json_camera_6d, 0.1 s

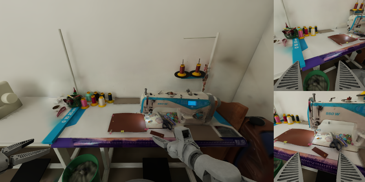R 152 247 614, -23 3 97, 97 -12 23, 119. L -467 263 527, 37 5 93, 91 18 -37, 119. Base. Camera 582, 0 -89 -45
{"right": {"position": [0.152, 0.247, 0.614], "rotation": [-0.122, -0.993, 0.006, 0.966, -0.117, 0.232], "gripper": 0.119}, "left": {"position": [-0.467, 0.263, 0.527], "rotation": [0.190, -0.982, -0.018, 0.911, 0.183, -0.368], "gripper": 0.119}, "base": [0.000, 0.000, 0.000]}

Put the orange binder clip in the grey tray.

{"right": {"position": [0.152, 0.247, 0.614], "rotation": [-0.121, -0.993, 0.007, 0.966, -0.116, 0.232], "gripper": 0.119}, "left": {"position": [-0.467, 0.263, 0.527], "rotation": [0.190, -0.982, -0.018, 0.912, 0.183, -0.368], "gripper": 0.119}, "base": [0.010, -0.001, 0.001]}
